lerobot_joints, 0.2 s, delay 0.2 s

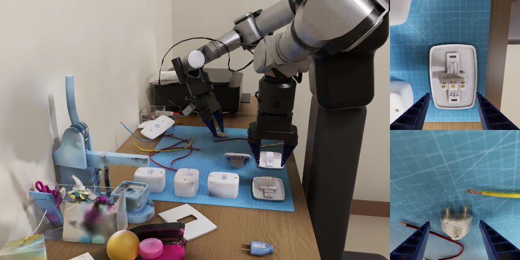R joints -64 -37 67 -58 -90 83 -42, 324 -168 18, -33 11 -94, -30 -95 0, 61. L joints -33 86 -69 -146 47 60 101, 149 227 83, 0 -17 -98, -100 0 0, 59. Camera 209 1135 481, 15 -93 -33, -99 -16 0
{"right_j1.pos": -63.8, "right_j2.pos": -37.0, "right_j3.pos": 67.3, "right_j4.pos": -58.1, "right_j5.pos": -89.9, "right_j6.pos": 82.8, "right_j7.pos": -41.8, "right_grip.pos": 59, "left_j1.pos": -32.9, "left_j2.pos": 86.2, "left_j3.pos": -68.7, "left_j4.pos": -146.4, "left_j5.pos": 47.5, "left_j6.pos": 60.2, "left_j7.pos": 101.4, "left_grip.pos": 57}

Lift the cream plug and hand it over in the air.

{"right_j1.pos": -63.6, "right_j2.pos": -37.1, "right_j3.pos": 67.2, "right_j4.pos": -58.1, "right_j5.pos": -89.9, "right_j6.pos": 82.6, "right_j7.pos": -41.6, "right_grip.pos": 0, "left_j1.pos": -32.9, "left_j2.pos": 86.2, "left_j3.pos": -68.7, "left_j4.pos": -146.4, "left_j5.pos": 47.5, "left_j6.pos": 60.2, "left_j7.pos": 101.4, "left_grip.pos": 58}
